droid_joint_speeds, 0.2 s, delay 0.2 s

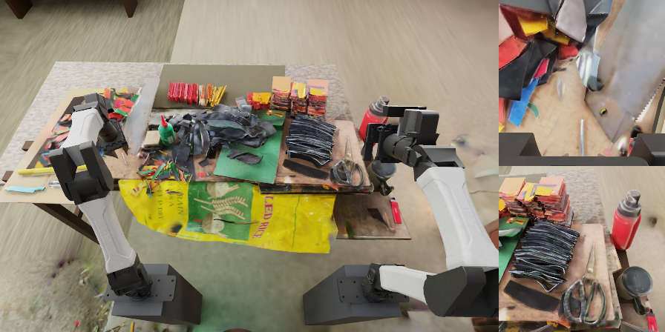R joints -1 72 72 -42 -1 0, 336 -343 219, 74 0 -68, -1 -100 -1, 74. L joints 19 133 114 -55 -3 -8, 449 497 34, 25 14 -96, 47 -88 -1, 32. Camera -119 29 879, 53 0 -85, 0 -100 1

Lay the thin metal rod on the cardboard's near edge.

[0.00, 0.00, 0.00, 0.00, 0.00, 0.00, 0.00, 0.00, 0.03, -0.07, 0.12, 0.00, 0.00, 0.57]
